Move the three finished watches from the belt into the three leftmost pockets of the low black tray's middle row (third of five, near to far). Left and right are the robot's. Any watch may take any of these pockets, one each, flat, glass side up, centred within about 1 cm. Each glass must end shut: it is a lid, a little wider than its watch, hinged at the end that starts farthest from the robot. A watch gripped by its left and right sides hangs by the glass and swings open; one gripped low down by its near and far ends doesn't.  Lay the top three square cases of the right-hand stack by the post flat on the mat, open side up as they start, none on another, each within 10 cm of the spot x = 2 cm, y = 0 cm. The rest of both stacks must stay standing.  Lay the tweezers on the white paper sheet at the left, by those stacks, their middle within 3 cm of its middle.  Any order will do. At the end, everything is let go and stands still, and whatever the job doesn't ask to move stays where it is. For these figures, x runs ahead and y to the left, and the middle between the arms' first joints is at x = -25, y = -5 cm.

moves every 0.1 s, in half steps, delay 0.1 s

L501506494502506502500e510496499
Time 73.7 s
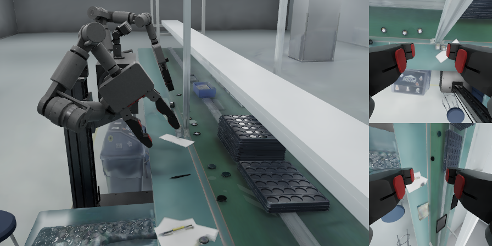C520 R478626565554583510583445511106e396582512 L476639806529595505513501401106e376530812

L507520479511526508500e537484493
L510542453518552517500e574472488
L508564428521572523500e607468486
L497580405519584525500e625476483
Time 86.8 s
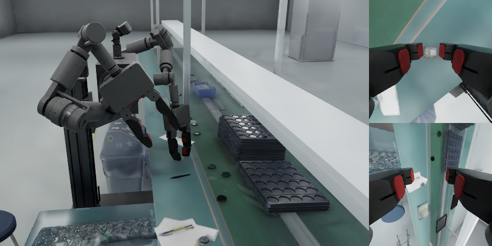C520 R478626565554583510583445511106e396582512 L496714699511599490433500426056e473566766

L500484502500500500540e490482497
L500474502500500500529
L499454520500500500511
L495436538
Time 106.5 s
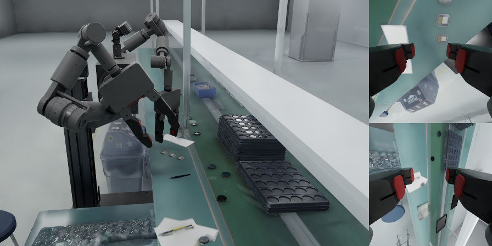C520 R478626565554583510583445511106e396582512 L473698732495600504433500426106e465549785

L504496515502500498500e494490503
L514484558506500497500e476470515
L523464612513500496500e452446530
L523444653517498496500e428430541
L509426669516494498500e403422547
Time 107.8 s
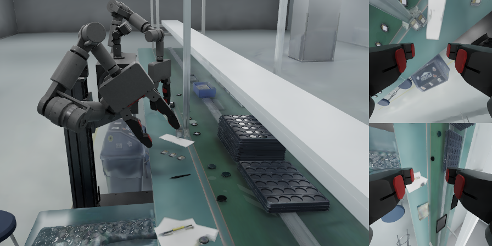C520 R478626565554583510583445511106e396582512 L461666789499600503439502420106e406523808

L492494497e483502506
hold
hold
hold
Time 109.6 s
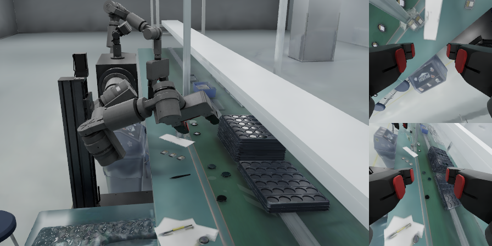C520 R519626583527551581594468488106e430601504 L459664788499600500440499420106e401524810

R600664490527514524500e564578519
R574688494519514525500e553576523
R546698500511512524500e543572528
R524692501505512521500e534566529
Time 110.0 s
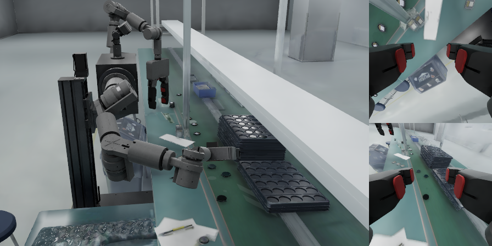C520 R539661581528541587596488474106e443617508 L459664788499600500440499420106e401524810

R505674505502508518500e524558528
R491644505498506516500e521546525
R487606506498504512500e509534519
R489562505499502506500e508520513
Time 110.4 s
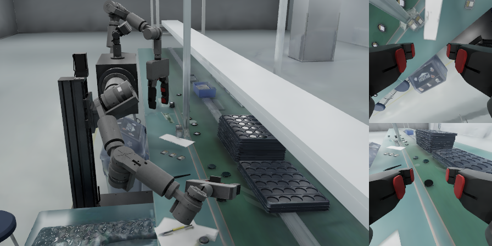C520 R540696582528544585595501469106e449628513 L459664788499600500440499420106e401524810

R498522502e501508504
hold
hold
hold
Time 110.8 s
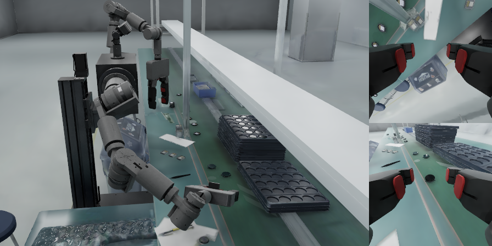C520 R539702582528545585595502468106e449631515 L459664788499600500440499420106e401524810

hold
R504514515e499508504
R511542538500502500500e497520510
R512544542e494522511
R505524521e493512505
R501506506
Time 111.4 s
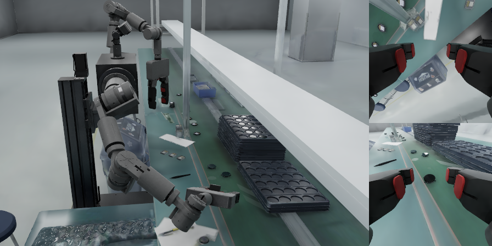C520 R541708589528545585594502467106e449634516 L459664788499600500440499420106e401524810

hold
hold
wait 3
R500502502
R500504502
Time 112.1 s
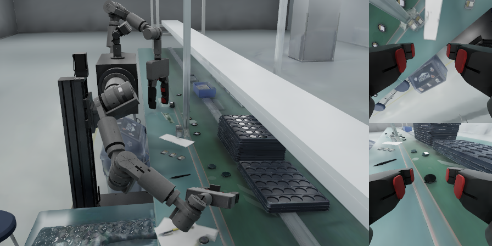C520 R541708589528545585595502467106e450634517 L459664788499600500440499420106e401524810

R502504502
R501504504
R499504504
R499504504
R500504502
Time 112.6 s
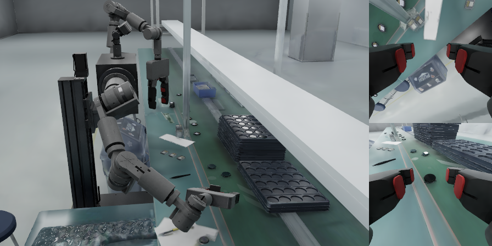C520 R541709589528545585594502467106e450635517 L459664788499600500440499420106e401524810

R500504502
R499504504
R499504504
R499504504
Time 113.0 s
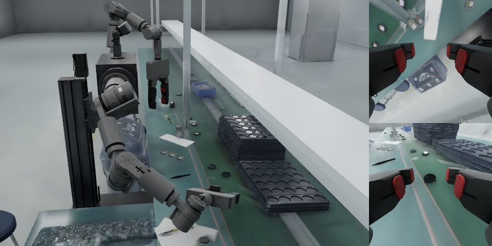C520 R541709590529545585594502467106e450635517 L459664788499600500440499420106e401524810

R499504504
R502504502500498500500
R501504504
R499502504
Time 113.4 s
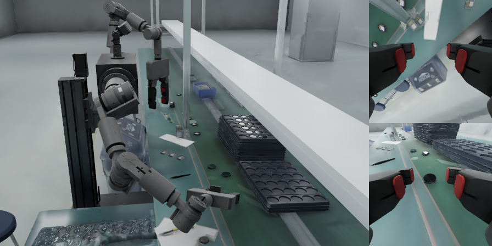C520 R541710590528545585595502467106e450635518 L459664788499600500440499420106e401524810

R499504504
R499504504
R500504502
R502504502
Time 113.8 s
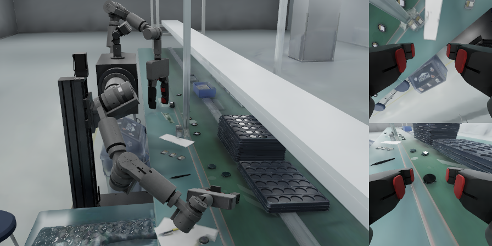C520 R542710591528545585595502468106e451636518 L459664788499600500440499420106e401524810

R501504504
R499504504
R499504504
R501504504
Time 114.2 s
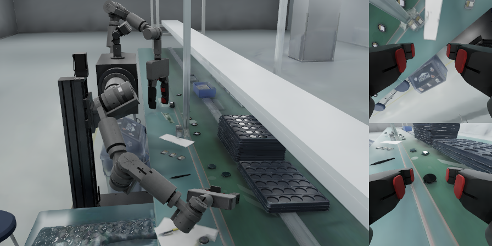C520 R542711592528545585595502468106e451636518 L459664788499600500440499420106e401524810

R501502504
R500504502
R500504502
R501504504
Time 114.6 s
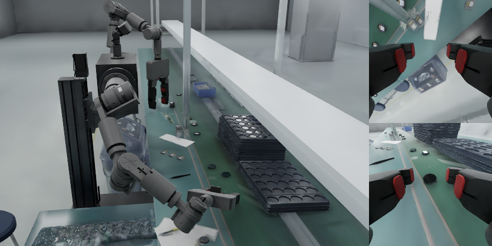C520 R542712592528544585595502468106e451637518 L459664788499600500440499420106e401524810

R501504504
R499504504
R499504504
R500500500
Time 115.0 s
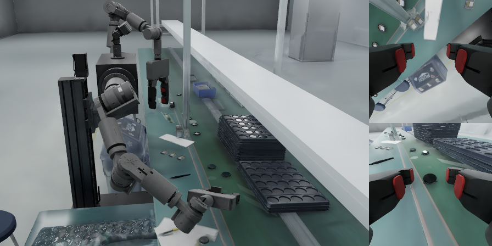C520 R542712593528545585595502468106e451637519 L459664788499600500440499420106e401524810

R500500500
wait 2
R500502500500500500460
R500502500500500500460
R500500500500500500460
R500500500500500500460
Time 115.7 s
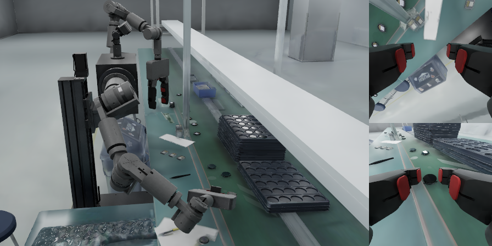C520 R542712593528544585595502468054e451637519 L459664788499600500440499420106e401524810

R500500500500500500466
R500500500500500500489
R500492500
R500482500
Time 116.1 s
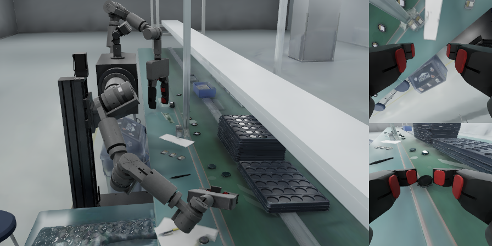C520 R542712593528545585595502468010e451637518 L459664788499600500440499420106e401524810

R500456500
R500432500
R508418501
R516412504
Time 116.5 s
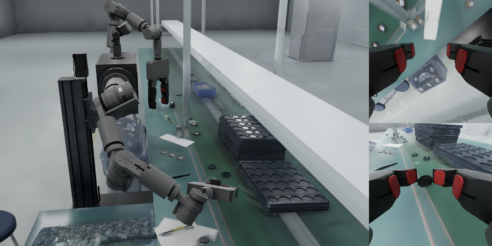C520 R541702594527545585595502468010e449632515 L459664788499600500440499420106e401524810

R533424511
R550436519
R533464513
R508490503
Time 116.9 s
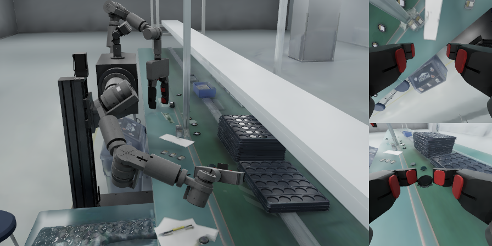C520 R549686596528545585595501468010e451627513 L459664788499600500440499420106e401524810

hold
hold
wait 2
R511502506500502500497e508502503
R544508520502508502497e521506511
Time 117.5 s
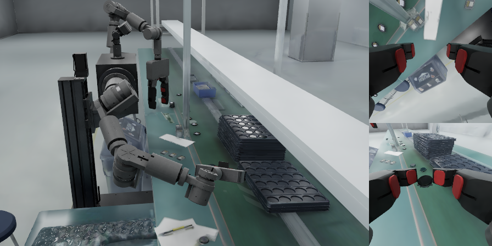C520 R550686597528545585595502468010e453627514 L459664788499600500440499420106e401524810

R582516537501514504497e538508519
R614518550501520504497e553508527
R635518559501524504497e564506533
R647514565501526504497e571500540
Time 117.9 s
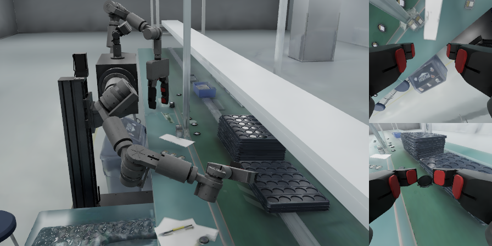C520 R569691605537546581590505457010e461628518 L459664788499600500440499420106e401524810

R649510561499528504497e573494544
R644506552497528504497e571488544
R629504542496526501497e565484543
R609496531496524499497e553480538
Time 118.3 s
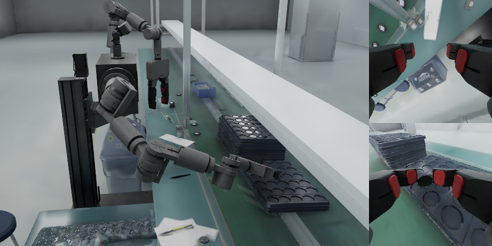C520 R599693617551548572579507439011e476627527 L459664788499600500440499420106e401524810

R582494519496518499497e539482528
R549494509498510500497e524490519
R518496504e507496507
hold
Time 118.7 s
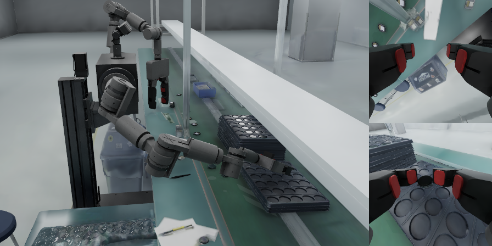C520 R613692622558549565572506431011e484624533 L459664788499600500440499420106e401524810

hold
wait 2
R501504504
R501508508
R501510504
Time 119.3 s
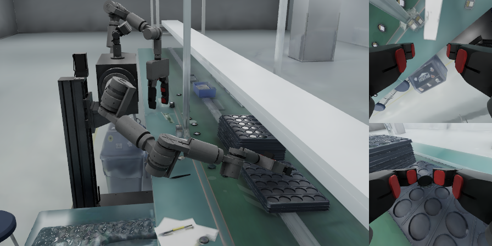C520 R614693621558549565572506431011e484624533 L459664788499600500440499420106e401524810

R501508506
R499506508498500502497
R501506504
R501508504e501512508
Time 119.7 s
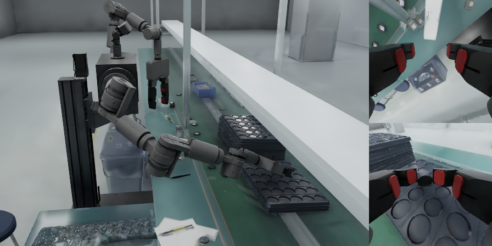C520 R615695622558550564572506430011e485625534 L459664788499600500440499420106e401524810

R499506506e499514508
R499506506
R501506504
R501502504
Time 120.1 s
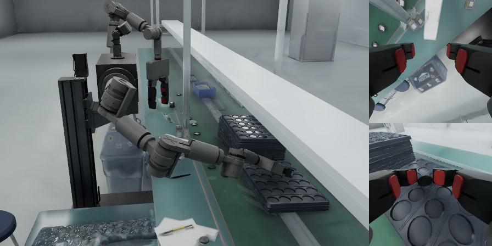C520 R615696623558550564572506431011e485626535 L459664788499600500440499420106e401524810

R500502502500500502497
R500504502
R500504502
R499504504
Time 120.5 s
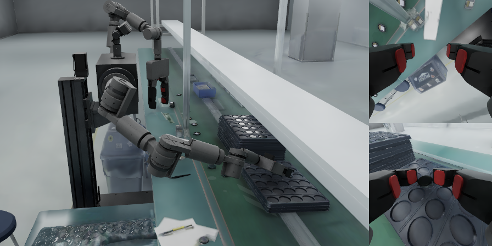C520 R615696624558550564572506431011e485626536 L459664788499600500440499420106e401524810

R501504504
R501504504
R499504504
R500504502
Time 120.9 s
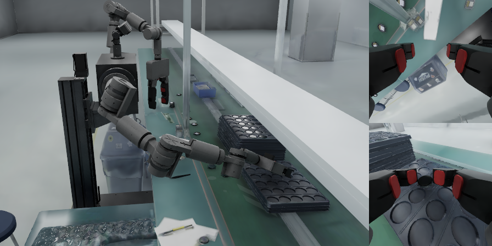C520 R615697625558550564572506431011e486627537 L459664788499600500440499420106e401524810

R500504502500500502497e499512508
R499504504e501512508
R499504504
hold
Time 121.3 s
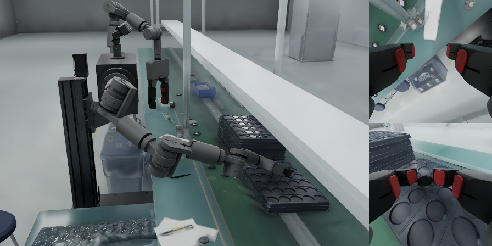C520 R615697625558551564571507430011e486628538 L459664788499600500440499420106e401524810

hold
hold
R500504502
R501506504
R501508508498500500497
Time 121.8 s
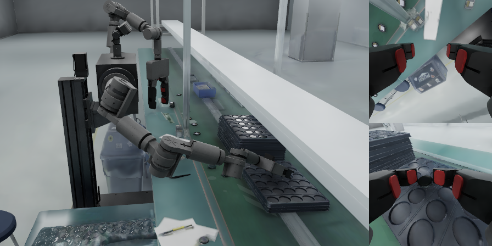C520 R615698625557551564572507430011e486628538 L459664788499600500440499420106e401524810

R501508508
R501506506
R501504506
R501506506
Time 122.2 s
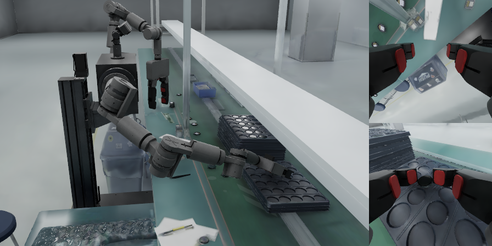C520 R615699627558551564571506430011e486629539 L459664788499600500440499420106e401524810

R501506506
R502504502500498500540
R500500500500498500540
R500498502500500500540
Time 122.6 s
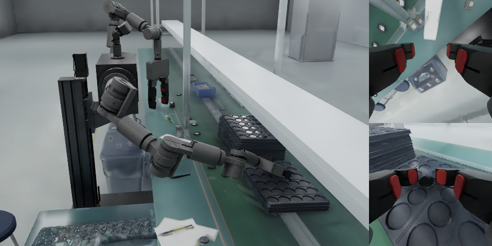C520 R615701628557552564572506431035e487630540 L459664788499600500440499420106e401524810

R500498500500500500540
R500496500500500500540e496508501
R500494500500500500525e496508499
R496482499498500500513
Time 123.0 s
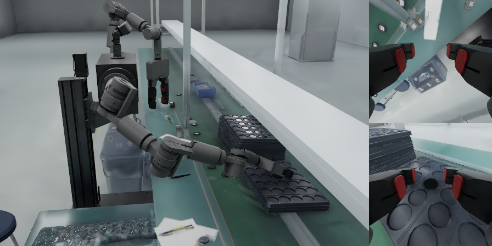C520 R615700628557551564572506431099e486630540 L459664788499600500440499420106e401524810

R494466501
R467454504
R441446506
R425442504
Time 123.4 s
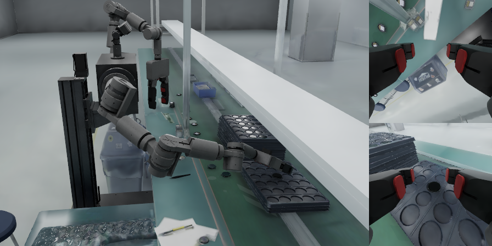C520 R610692629557552564572506431106e484625534 L459664788499600500440499420106e401524810

R417438503
R449464501e466482465
R491490495e487506492
hold
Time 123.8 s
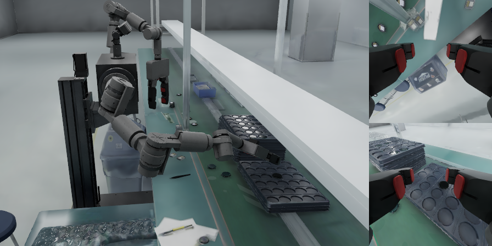C520 R598682630557552564572505431106e476619523 L459664788499600500440499420106e401524810

hold
hold
hold
R493502509500498500500e498508502
R473506533500490498500e497518506
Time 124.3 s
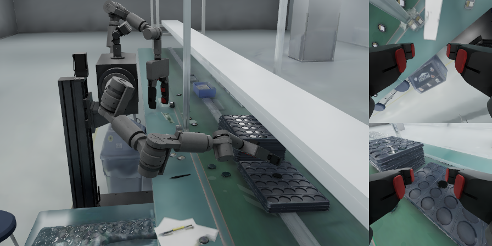C520 R598683630557552563572505431106e476620523 L459664788499600500440499420106e401524810

R445514561498480498500e498530512
R420518580498472498500e496542518
R403520590501466496500e491554521
R391524588501464496500e484566526
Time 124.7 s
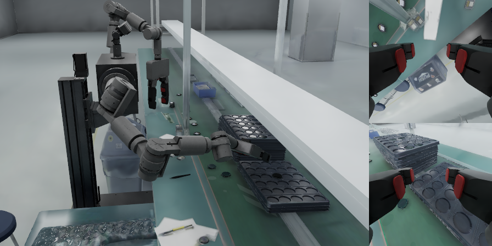C520 R584685644547551572582504444106e474627526 L459664788499600500440499420106e401524810

R382526581503466496500e476574529
R382532563503468496500e464576529
R389532545505472497500e455576530
R395536530505478497500e445574531
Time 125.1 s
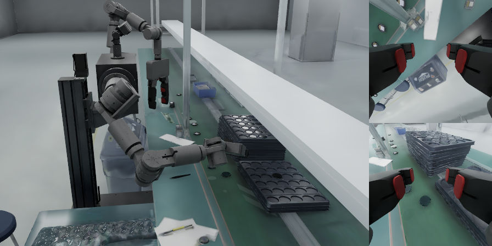C520 R560690659529548582594501466106e469642532 L459664788499600500440499420106e401524810

R407538514504484499500e441566530
R419542501504486501500e444556529
R432538497504490503500e450544525
R448528497502494502500e459532519
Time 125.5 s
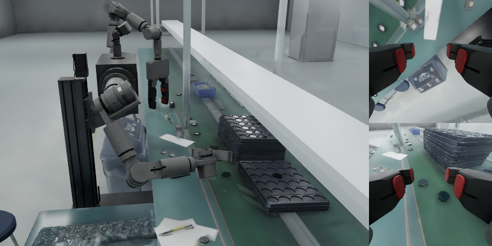C520 R541698661520545587597501477106e458655538 L459664788499600500440499420106e401524810

R470518496e474518511
R488508498e490506503
hold
hold
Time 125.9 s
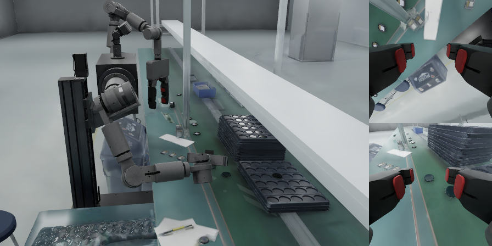C520 R536702660518545587598502479106e453659541 L459664788499600500440499420106e401524810

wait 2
R504516515502502500500e496508512
R510548546502506500500e492522531
R509552554500508500500e489524535
R500526528e494512517
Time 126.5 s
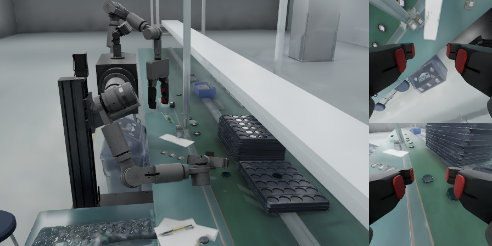C520 R537707666520545587597502476106e452661544 L459664788499600500440499420106e401524810

R499504506
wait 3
R500502502
R499502504
R499502504
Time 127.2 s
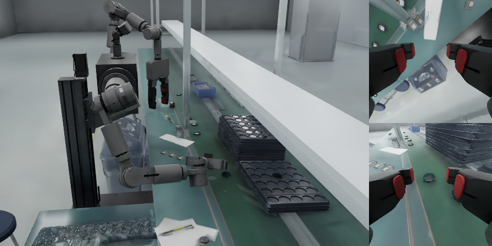C520 R537710669521545587597502475106e451663546 L459664788499600500440499420106e401524810

R499502504
R499502504
R499504504
R499504504
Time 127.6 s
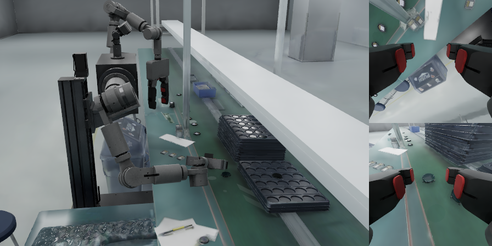C520 R537710669522545587597502475106e451663546 L459664788499600500440499420106e401524810

hold
R498502502
R497504504
R499504504
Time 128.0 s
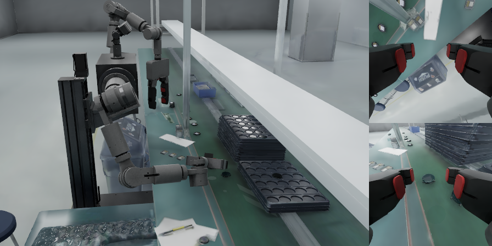C520 R537710670522545587597502475106e451663546 L459664788499600500440499420106e401524810

R499502504
R499502504
R497504504
R497504504
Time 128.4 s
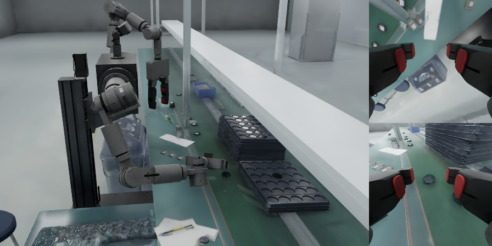C520 R537710670522545587597502475106e451663547 L459664788499600500440499420106e401524810

hold
R499502504
R501504504
R502504502
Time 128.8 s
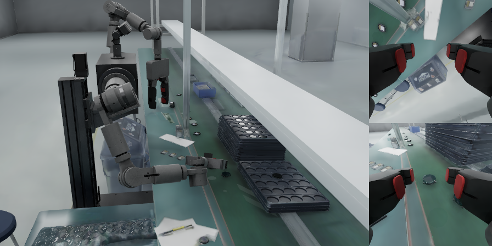C520 R537711671522544587597502475106e451663547 L459664788499600500440499420106e401524810

R500504502
R499504504
R501504504
R499504504
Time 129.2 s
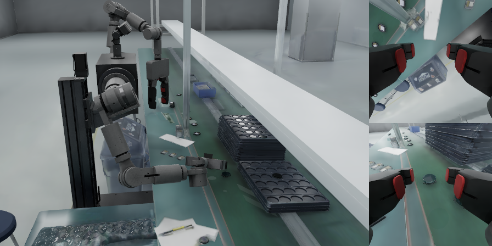C520 R537712672522545587597502475106e451664548 L459664788499600500440499420106e401524810

R500504502
R502504502
R501504504
R500500500
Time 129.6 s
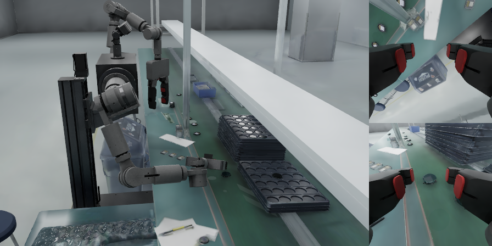C520 R537712672522544587597502475106e451664548 L459664788499600500440499420106e401524810

R500500500
hold
hold
R500502500500500500460
R500502500500500500460
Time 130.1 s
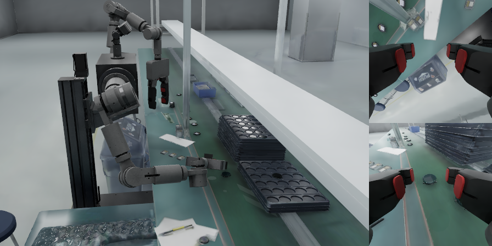C520 R537712672522544587597502475084e451664548 L459664788499600500440499420106e401524810

R500502500500500500460
R500500500500500500460
R500500500500500500463
R500500500500500500487
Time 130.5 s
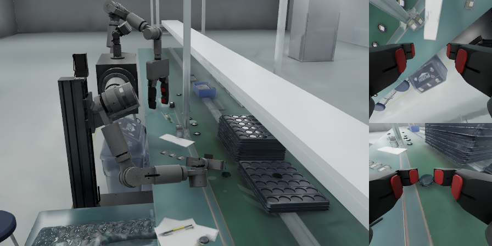C520 R537713672522545587597502475017e451664548 L459664788499600500440499420106e401524810

R500492500
R500482500
R500456500
R500432500
